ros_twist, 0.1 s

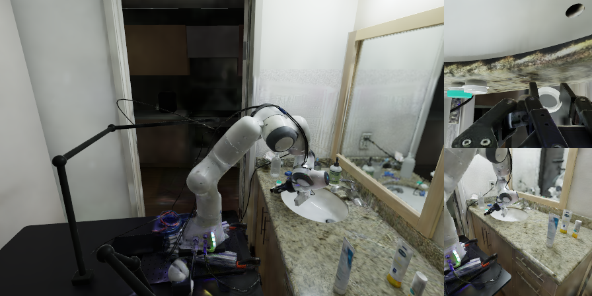R 411 284 18, -48 69 -54, -82 -58 0, 30. Camera -60 -880 704, 13 94 -33, 99 -13 0

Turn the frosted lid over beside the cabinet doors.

twist: {linear: {x: 0.000, y: 0.000, z: 0.000}, angular: {x: 0.00, y: 0.00, z: 0.00}}
gripper: {position: 0.000}
